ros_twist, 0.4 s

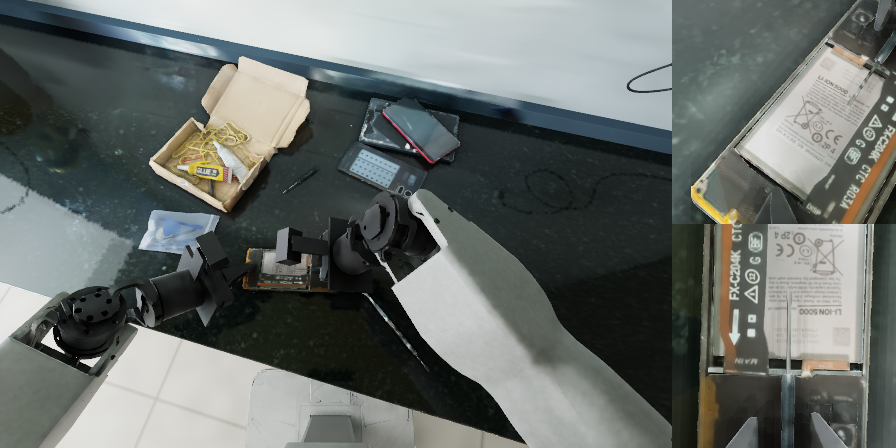R 364 3 22, -1 42 -91, 100 1 0, 21. L 362 128 21, 45 -66 -60, -82 -58 2, 0. Camera 240 -15 524, 38 0 -93, 2 -100 0

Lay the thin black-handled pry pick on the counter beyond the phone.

right_twist: {linear: {x: 0.000, y: -0.015, z: 0.048}, angular: {x: 0.00, y: 0.00, z: 0.01}}
right_gripper: {position: 0.022}
left_twist: {linear: {x: 0.000, y: -0.004, z: 0.004}, angular: {x: -0.03, y: -0.03, z: -0.02}}
left_gripper: {position: 0.000}
